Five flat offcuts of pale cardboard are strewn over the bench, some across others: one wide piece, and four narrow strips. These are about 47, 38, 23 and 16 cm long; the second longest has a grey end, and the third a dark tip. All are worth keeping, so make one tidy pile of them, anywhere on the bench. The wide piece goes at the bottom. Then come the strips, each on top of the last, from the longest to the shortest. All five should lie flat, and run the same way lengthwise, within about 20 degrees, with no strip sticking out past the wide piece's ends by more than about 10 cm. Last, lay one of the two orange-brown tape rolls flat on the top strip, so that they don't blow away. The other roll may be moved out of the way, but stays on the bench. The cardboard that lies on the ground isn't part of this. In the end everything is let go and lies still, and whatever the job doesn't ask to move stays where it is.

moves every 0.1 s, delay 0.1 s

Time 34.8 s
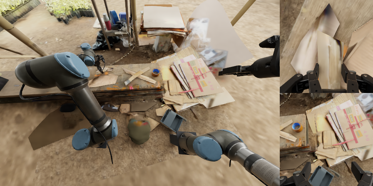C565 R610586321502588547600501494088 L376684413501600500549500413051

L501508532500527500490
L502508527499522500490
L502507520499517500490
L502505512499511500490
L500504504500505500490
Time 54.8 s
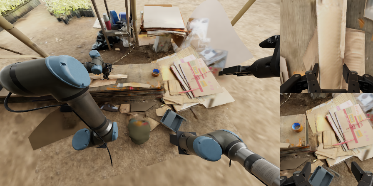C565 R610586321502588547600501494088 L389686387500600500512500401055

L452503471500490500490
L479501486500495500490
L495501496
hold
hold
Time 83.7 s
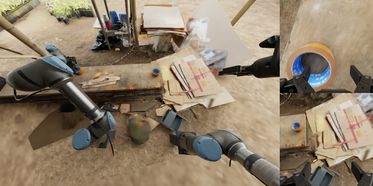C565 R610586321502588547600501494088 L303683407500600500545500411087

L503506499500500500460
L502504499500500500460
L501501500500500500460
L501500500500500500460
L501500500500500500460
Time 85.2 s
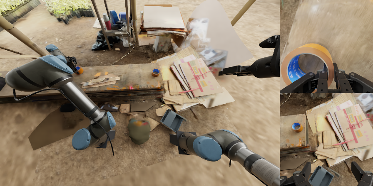C565 R610586321502588547600501494088 L304681407500600499545499411015

L499479501
L499485501
L498491501
L498497501
L499498501
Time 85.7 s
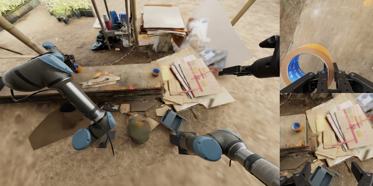C565 R610586321502588547600501494088 L304677407500600500545500411015

L499498501
L499498501
L499498501
L499498500
hold
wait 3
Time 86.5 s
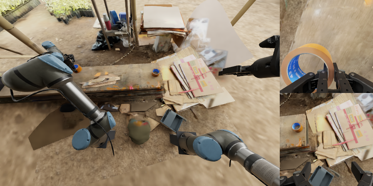C565 R610586321502588547600501494088 L304676407500600500545500411015

L505500499
L519499496500501500490
L538497491500503500490
L559495484500506500490
L573494476500507500490
L584495467500508500490
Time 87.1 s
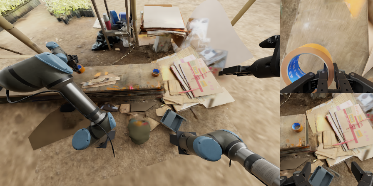C565 R610586321502588547600501494088 L322675402500600500540500408015

L589497459500508500490
L590500452500509500490
L586502448500509500490
L577504447500508500490
L565505451500507500490
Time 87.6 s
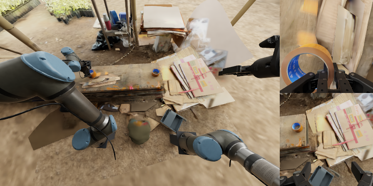C565 R610586321502588547600501494088 L357675383500600500529500404015

L550505459500505500490
L531504474500503500490
L514502488
L504501498
L501500500
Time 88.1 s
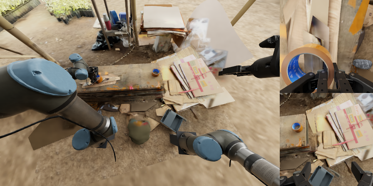C565 R610586321502588547600501494088 L374676370500600500523500403015

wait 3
L500503500
L500505500
L500507500
L500507499
L500505499
L500503499
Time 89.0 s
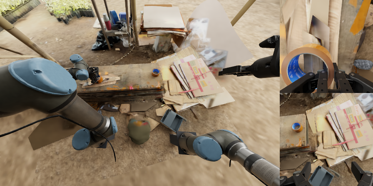C565 R610586321502588547600501494088 L374678370500600500523500403015

L500502499500500500540
L500502499500500500540
L500502500500500500540
L500501500500500500540
L500501500500500500540
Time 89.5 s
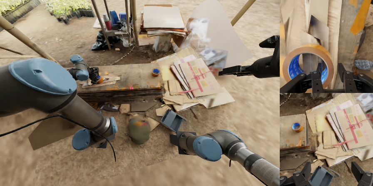C565 R610586321502588547600501494088 L374679370500600500523500403054

L500500500500500500533
L500494500500500500520
L500488500500500500507
L500485501
L500484501
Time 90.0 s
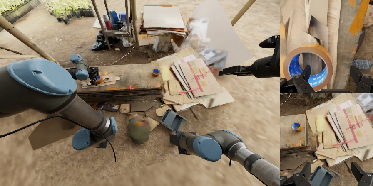C565 R610586321502588547600501494088 L374677370500600500523500403088

L500484501
L500484501
L500490501
L500496501
hold
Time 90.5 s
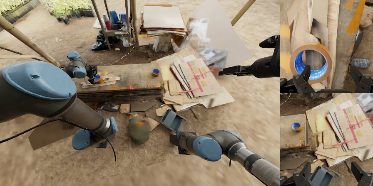C565 R610586321502588547600501494088 L374672370500600500523500403088

hold
L500489498
L500465490
L502434477
L505413465
L510408456
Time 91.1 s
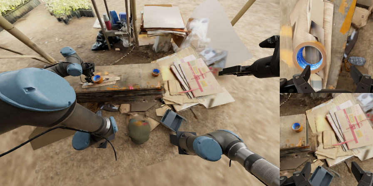C565 R610586321502588547600501494088 L375653363500600500523499403088

L512420456
L510446467
L505475484
L501493496
hold
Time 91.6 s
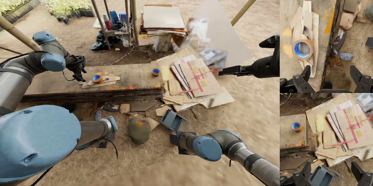C565 R610586321502588547600501494088 L379631351500600500523500403088

hold
hold
hold
hold
hold
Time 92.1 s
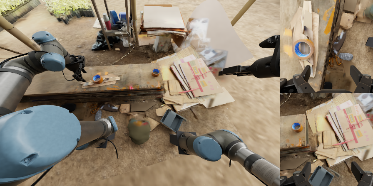C565 R610586321502588547600501494088 L379631351500600500523500403088

hold
hold
hold
hold
hold
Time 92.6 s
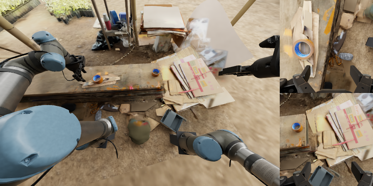C565 R610586321502588547600501494088 L379631351500600500523500403088

hold
hold
hold
hold
hold
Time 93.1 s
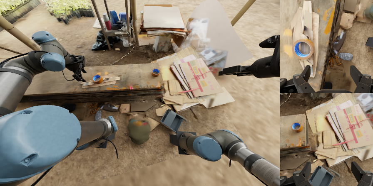C565 R610586321502588547600501494088 L379631351500600500523500403088

done
